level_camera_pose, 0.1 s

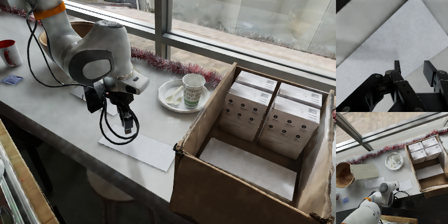R -128 560 534, 2 100 -6, -39 7 92, 40. Camera 603, 2 68 74, 100 -2 0
R468640383502600494461507592040

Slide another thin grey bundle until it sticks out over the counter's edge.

R472638383501600493486507599040
